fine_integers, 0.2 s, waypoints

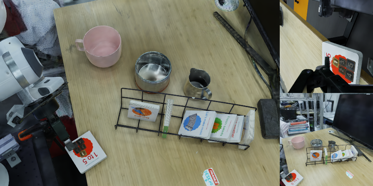R 250 19 27, 17 -74 -65, -15 63 -76, 68. Camera 329 -344 957, 17 42 -89, 92 -38 0
25003,1917,2670,-3205,27517,-12673,6816

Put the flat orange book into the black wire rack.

24916,1960,2606,-3151,27535,-12757,6837
